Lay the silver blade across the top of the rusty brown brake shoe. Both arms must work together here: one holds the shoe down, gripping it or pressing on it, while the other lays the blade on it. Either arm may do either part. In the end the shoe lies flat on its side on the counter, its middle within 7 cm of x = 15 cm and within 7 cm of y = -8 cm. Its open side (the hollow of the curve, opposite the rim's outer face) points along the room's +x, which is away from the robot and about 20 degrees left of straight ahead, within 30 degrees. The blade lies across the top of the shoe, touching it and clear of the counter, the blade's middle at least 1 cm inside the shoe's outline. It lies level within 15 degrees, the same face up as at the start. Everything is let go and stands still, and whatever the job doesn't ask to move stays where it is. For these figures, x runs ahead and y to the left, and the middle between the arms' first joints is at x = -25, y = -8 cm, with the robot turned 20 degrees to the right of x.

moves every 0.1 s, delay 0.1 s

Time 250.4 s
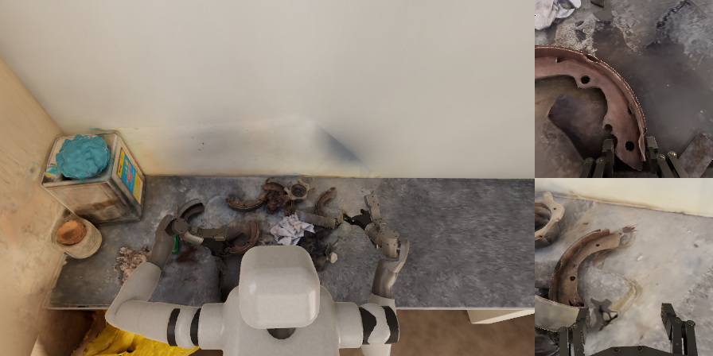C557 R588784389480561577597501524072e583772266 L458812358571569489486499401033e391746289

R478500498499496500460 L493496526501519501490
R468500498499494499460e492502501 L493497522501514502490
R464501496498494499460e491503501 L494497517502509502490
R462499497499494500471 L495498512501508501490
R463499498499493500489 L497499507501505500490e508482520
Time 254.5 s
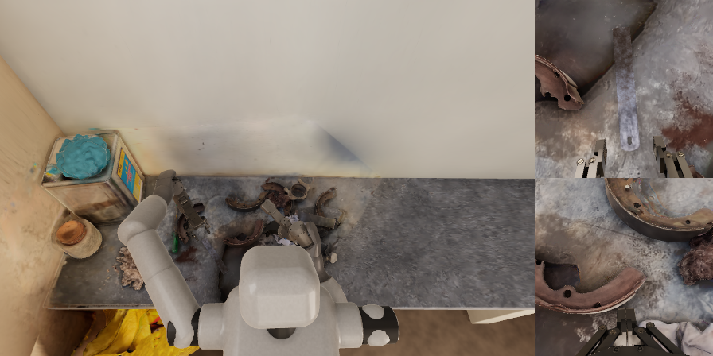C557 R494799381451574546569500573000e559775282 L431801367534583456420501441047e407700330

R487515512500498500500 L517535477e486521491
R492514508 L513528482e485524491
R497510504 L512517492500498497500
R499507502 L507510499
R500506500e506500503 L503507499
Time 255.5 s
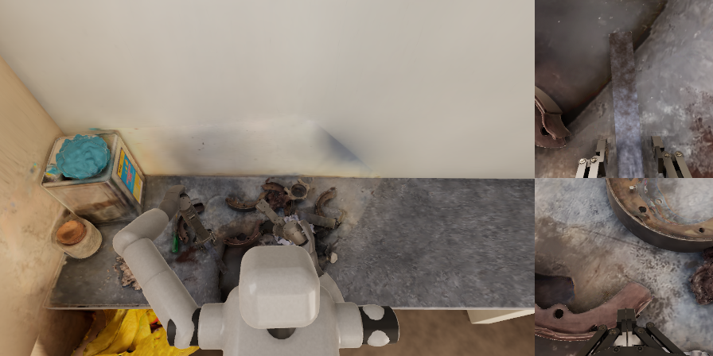C557 R490806385450574546567500574000e557774284 L436814359534583456420502441045e402709326

L500500500
L500497500
L501497500
L501498501
hold
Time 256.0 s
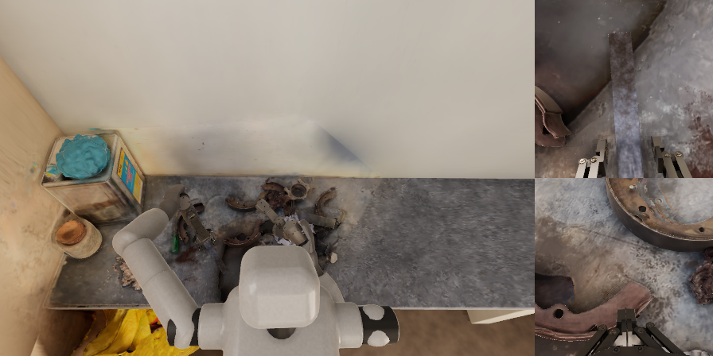C557 R490806385450574546568500574000e557774285 L436814360534583456419502441045e402709326

hold
R501501499 L504500500499499500500
R501501498 L506501499497499500500
R501501499 L504502499
R501502499 L501504499
R501502499 L500503499
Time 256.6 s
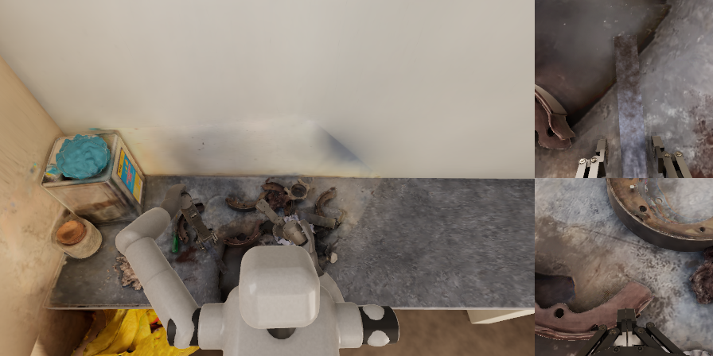C557 R490806384450574545568500574000e557774285 L437814360534582454420500440045e403710327

R501503499e508500502 L500503499
R501503499e508500502 L501502500
R502503499
R502503499
R502503499
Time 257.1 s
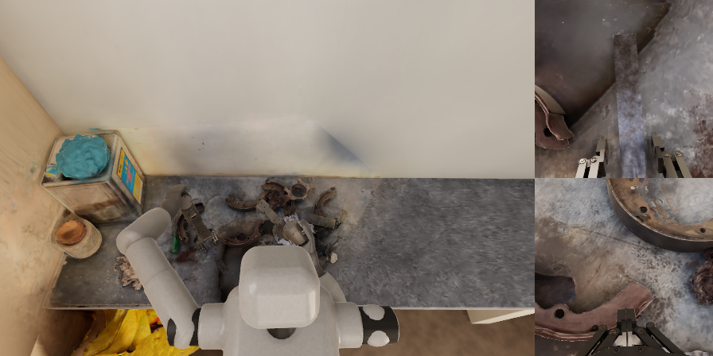C557 R489806384450574546567500574000e559774285 L437815360534582454420500440045e404711327

R502503499
R502502499
R501502499
R501502500
R501502500
R501502500
R501502500
R501502500
R501502500
R501502500
R501502500 L500499500
R501502500 L500499500500500500460
R501502500 L500499500500500500460
R501502500 L500499500500500500469
R501502500 L500500500500500500475
R501502500 L499500500500500500475
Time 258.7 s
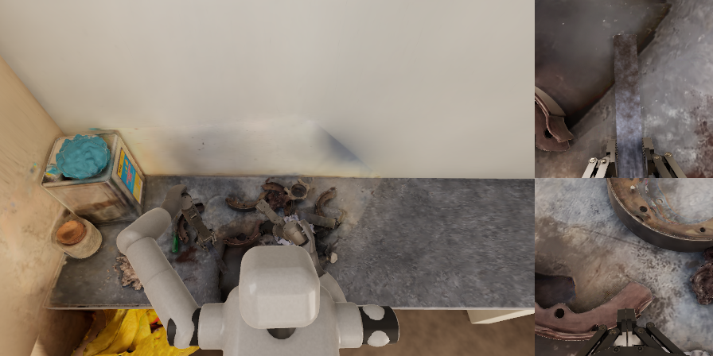C557 R489806384450574546567500574000e559774285 L437815359534582454420500440026e404710327

R501502500 L499499500500500500475
R501502500 L500493500
R501502500 L500486500
R501502500 L502470500
R501502500 L504457499
R501502500 L508470499501492499490
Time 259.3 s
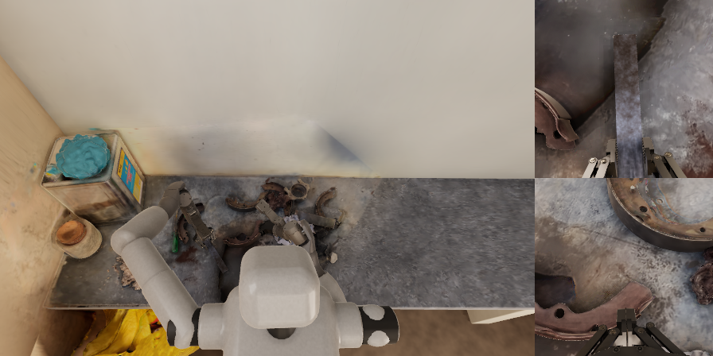C557 R489806384450574546567500574000e559774285 L438806359534582454420499440026e401706325

R501502500 L510489498501484499490
R501502500 L508498494500481500490
R501502500 L509498495500482500490
R501502500 L510498495500482500490
R501502500 L510498495500482500490e480505476
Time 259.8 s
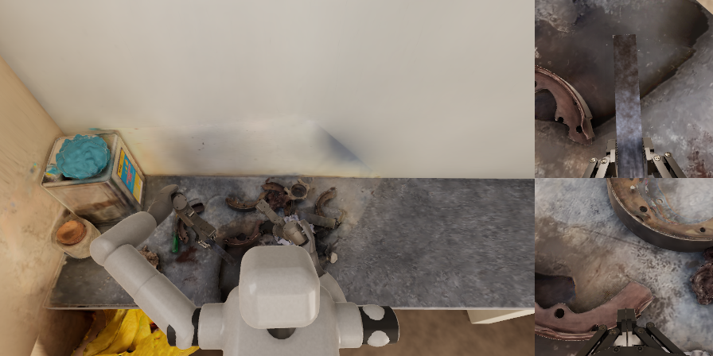C557 R489806384450574546567500574000e559774285 L443801358546582466441500419026e392700316

R501502500 L510498495500482499490e480508473
R501502500 L512498496500481498490
R501502500 L511498495500481499490
R501502500 L511497496500482500490
R501502500 L510497495500482500490
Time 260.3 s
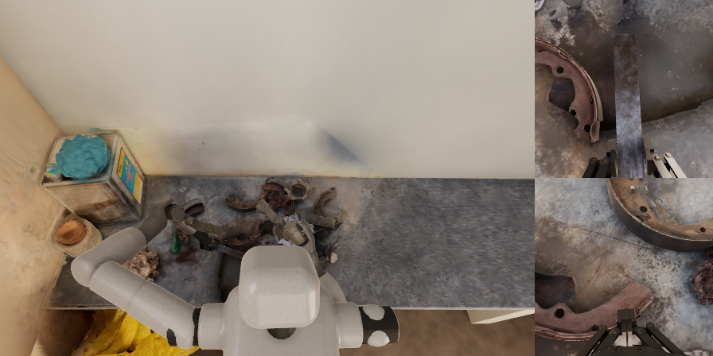C557 R489806384450574546567500574000e559774285 L447800356555582485472501404026e384702304

R501502500 L510498495500483499490e488509475
R501502500 L507499496499489499490e492509483
R501502500 L506499497500491499490
R501502500 L507498498500488500490
R501502500 L507499496500488500490
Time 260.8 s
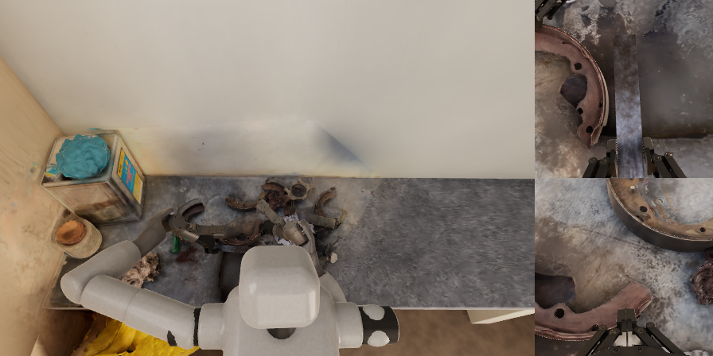C557 R489806384450574546567500574000e559774285 L451799355557582498495501400026e380704295

R501502500 L507498497500489499490
R501502500 L507498497500489499490
R501502500 L504499498500494500490
R501502500 L502500498
R501502500
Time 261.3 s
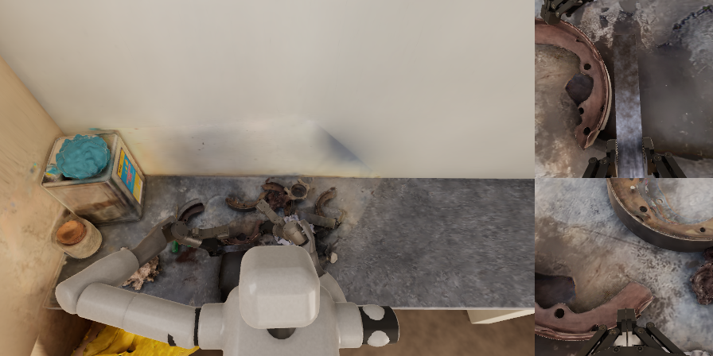C557 R489806384450574546567500574000e559774285 L454799354557582508513500401026e378705290

R501502500
R501502500
R501502500
R501502500
R501502500
R501502500
R501502500
R501502500
R501502500
R501502500
R501502500 L501501508
R501502500 L503503516
R501502500 L503505519500499500490
R501502500 L503506516
R501502500 L502505513
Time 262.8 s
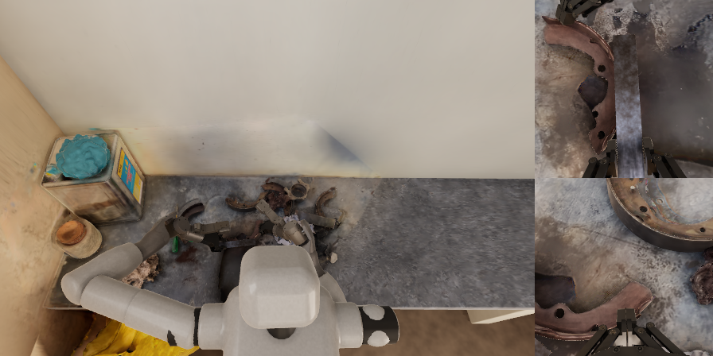C557 R489806384450574546567500574000e559774285 L455801360556582508515500401026e380705295

R501502500 L502504510
R501502500 L502505507
R501502500 L502505505
R501502500 L501505505
R501502500 L501504504
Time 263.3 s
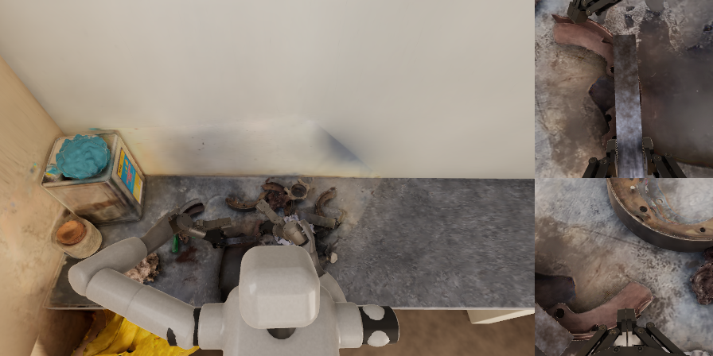C557 R489806384450574546567500574000e559774285 L455803364556582508515500401026e382705300

R501502500 L501505502
R501502500 L501506500
R501502500 L500504500
R501502500
R501502500
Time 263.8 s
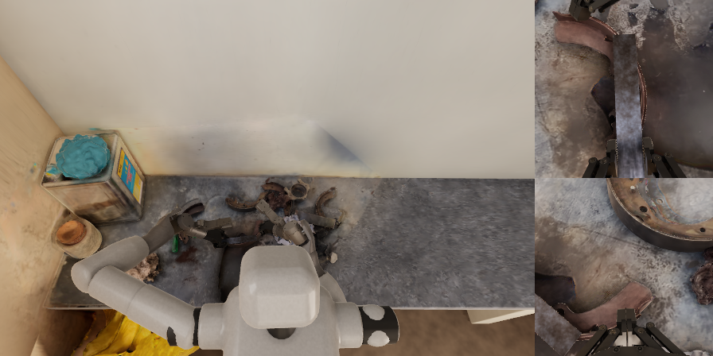C557 R489806384450574546567500574000e559774285 L456805365556582509515500401026e383706302

R501502500
R501502500
R501502500
R501502500
R501502500
R501502500
R501502500
R501502500
R501502500
R501502500
R501502500 L500500499500500500521
R501502500 L500500499500500500521
R501502500 L500500500500500500517
R501502500
R501502500
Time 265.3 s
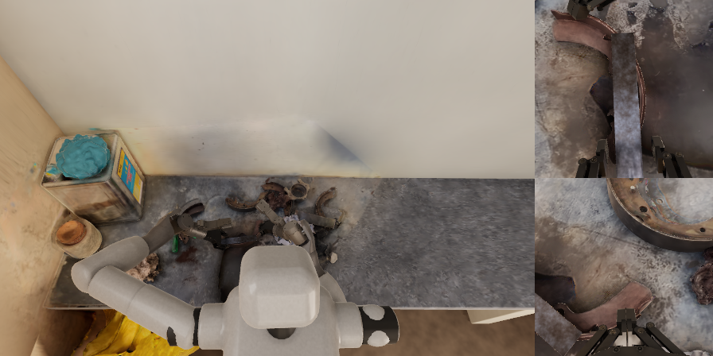C557 R489806384450574546567500574000e559774285 L456805365556582508515500401045e383706302

R501502500
R501502500
R501502500 L498491500
R501502500 L496484500
R502496499 L492476501
R503489498 L489473501
R508475494501500500540 L484470501
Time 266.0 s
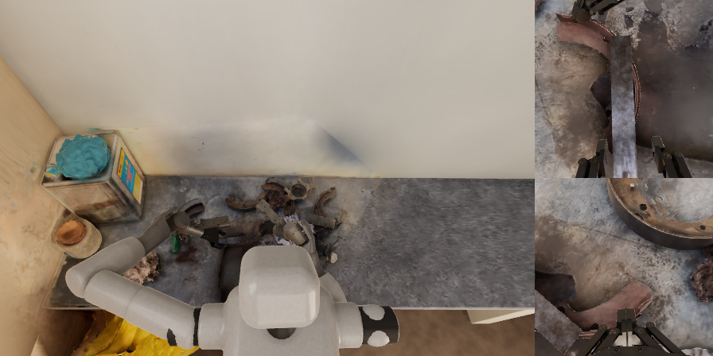C557 R490806384451575545568501574000e560774285 L453799364557582508515499401045e381704298

R511460490502499501540 L480470500
R512462490503499501540 L481475501
R511469491503499501520 L485479501
R505482495501500501507 L492488501
R497490499 L498495502
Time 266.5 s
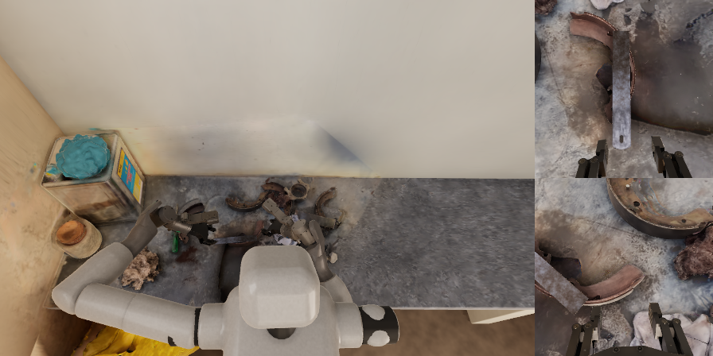C557 R497795379452575545567499574048e564774284 L445788363557582508515499401045e378703289

R496494501
R498495501
R498495501
R498494501
R498496501
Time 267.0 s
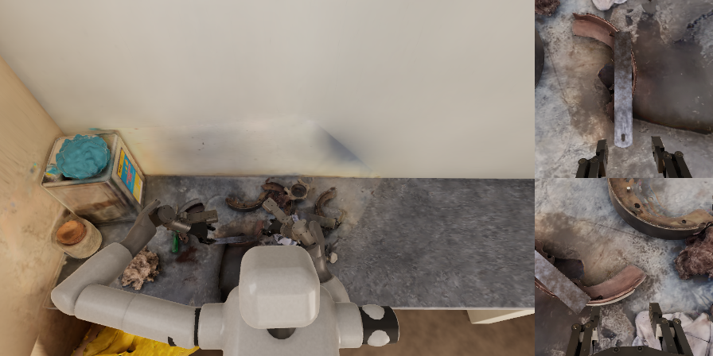C557 R497793378451575545568500573049e562775283 L444787363557582508515500401045e378703288

R499497501
hold
hold
hold
hold
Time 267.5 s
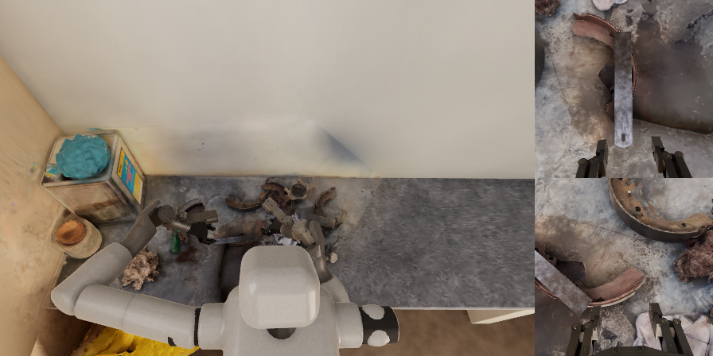C557 R496792378451574545568500574049e561775283 L444787363557582508515500401045e378703288

hold
hold
hold
hold
hold
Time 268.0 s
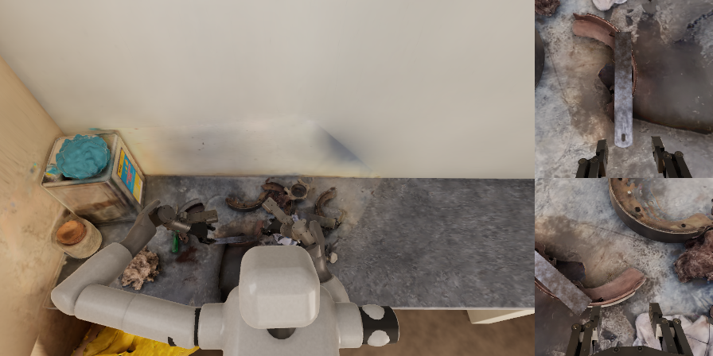C557 R496792378451574545568500574049e561775283 L444786363557582508515500401046e378703288

hold
hold
hold
hold
hold
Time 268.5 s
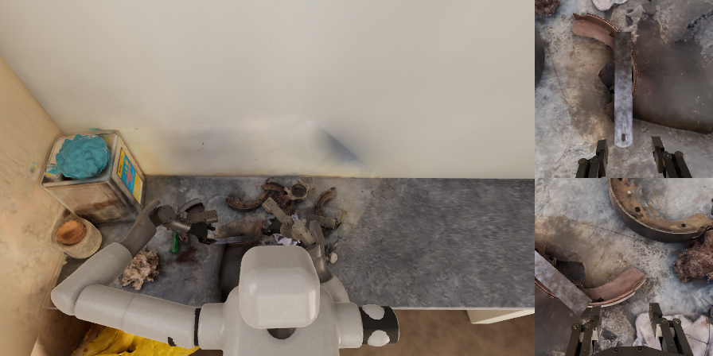C557 R496792378451574545568500574049e561775283 L444786363557582508515500401046e378703288

done
